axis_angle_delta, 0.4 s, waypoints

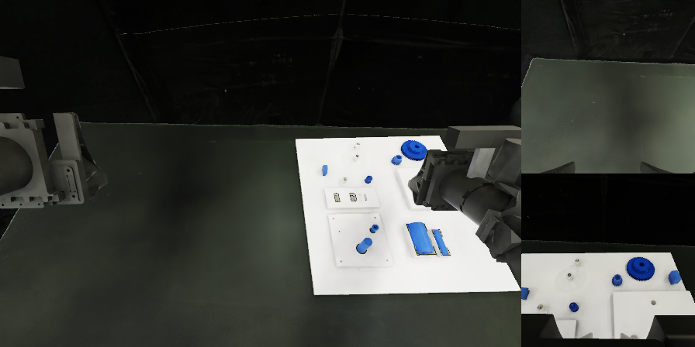R 404 -319 93, 84 -1 -54, -1 -100 0, 31. L 330 253 234, 75 0 -67, 1 -100 1, 73. Camera 136 -12 539, 56 1 -83, 0 -100 -2

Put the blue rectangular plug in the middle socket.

right position: 10.5 -13.0 -2.9; rotation: 0.08 0.20 0.98 3.5; gripper: 3.2
left position: 0.0 0.0 0.0
